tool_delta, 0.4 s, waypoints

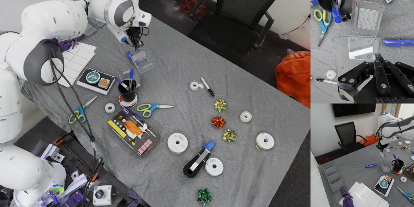R -92 851 741, 8 99 -11, -50 13 86, 3. Camera 1052, 0 89 45, 100 0 0

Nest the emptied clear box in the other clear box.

R501518511501504517497
